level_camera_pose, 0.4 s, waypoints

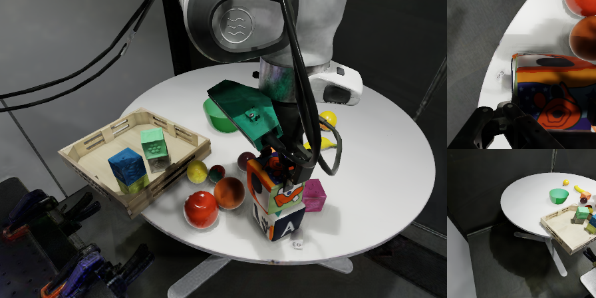R 86 336 322, -1 100 -1, -42 0 91, 68. Camera 487, -2 65 76, 100 3 0
R521584330499600499458500591068

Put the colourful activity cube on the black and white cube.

R526586331500600499458500591027
